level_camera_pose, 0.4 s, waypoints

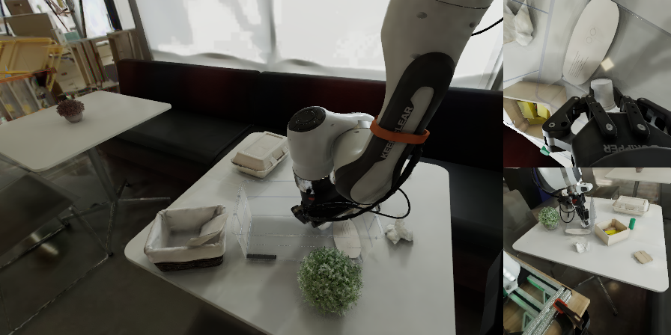R 146 545 540, 18 96 21, -92 24 -31, 40. Camera 573, -4 56 83, 100 7 0
R537636385518596521408524469040

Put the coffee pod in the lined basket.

R537634384518596521408524469001
